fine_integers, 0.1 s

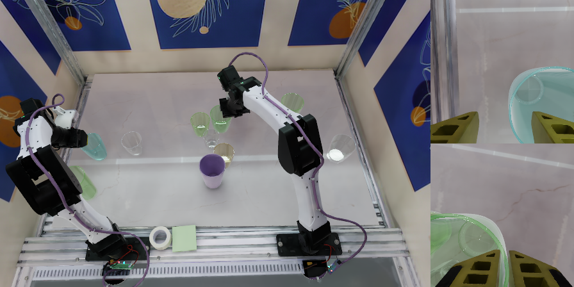R 465 -75 101, 38 10 -92, 17 -99 -4, 6. L 347 475 112, 38 -4 -93, -2 -100 4, 40. Camera -177 -15 948, 51 0 -86, -2 -100 -2
46478,-7491,10056,-29973,-2392,-6012,560,34667,47545,11177,30448,-203,5975,4019

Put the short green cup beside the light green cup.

46108,-7668,8983,-30094,-2427,-5800,0,35029,47021,9485,30434,-137,5832,4134
